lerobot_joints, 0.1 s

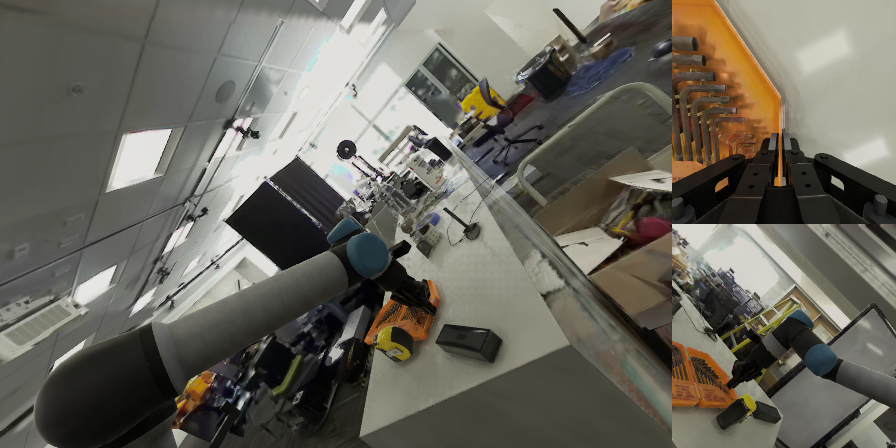R joints -180 -63 88 -115 -90 -4, 651 129 28, 0 0 -100, 6 -100 0, 3. Camera 295 -435 386, 54 84 -7, 52 -40 -75
{"j1.pos": -180.5, "j2.pos": -62.6, "j3.pos": 87.8, "j4.pos": -115.0, "j5.pos": -90.0, "j6.pos": -4.2, "grip.pos": 4}

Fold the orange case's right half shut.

{"j1.pos": -178.9, "j2.pos": -62.5, "j3.pos": 86.2, "j4.pos": -113.8, "j5.pos": -94.2, "j6.pos": -2.5, "grip.pos": 0}
